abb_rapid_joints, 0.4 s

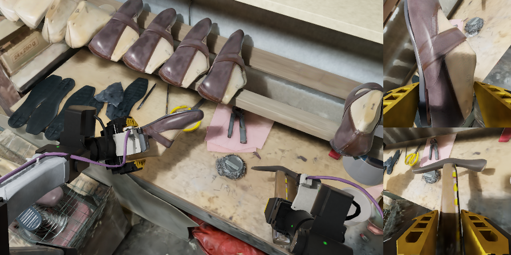R joints -11 51 30 -31 -22 -1, 252 -217 123, 63 26 -73, 5 -96 -29, 34. L joints 3 73 35 -5 32 65, 336 163 135, 65 -49 -57, -76 -41 -51, 85. Camera -78 -79 814, 59 14 -80, 24 -97 1
T_ROB_R: MoveAbsJ [-11.4,51.4,29.8,-30.5,-22.3,-0.7], vmax, fine, tool0;
T_ROB_R: g_MoveTo 33.9;
T_ROB_L: MoveAbsJ [3.3,73.0,35.3,-4.9,32.1,64.6], vmax, fine, tool0;
T_ROB_L: g_MoveTo 84.7;

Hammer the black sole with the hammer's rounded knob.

T_ROB_R: MoveAbsJ [-12.1,67.0,20.4,-4.9,-14.4,-12.0], vmax, fine, tool0;
T_ROB_R: g_MoveTo 0.0;
T_ROB_L: MoveAbsJ [5.1,77.9,43.2,-20.7,35.5,58.4], vmax, fine, tool0;
T_ROB_L: g_MoveTo 44.1;
